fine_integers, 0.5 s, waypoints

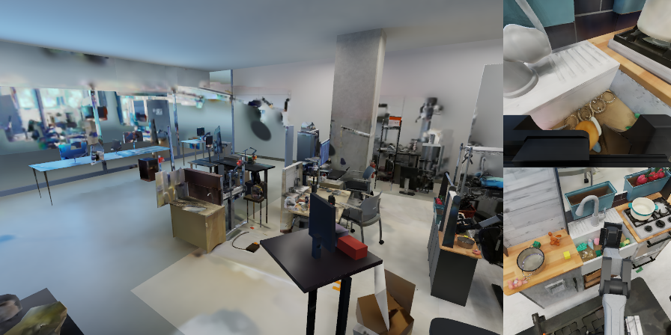R 579 -318 83, 70 -44 -56, -53 -85 0, 66. Camera 1027 2990 1475, 56 -79 -25, -81 -58 0
57891,-31834,8277,24720,-7048,13116,6588

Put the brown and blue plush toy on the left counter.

57950,-31624,8198,24879,-7061,12982,5123
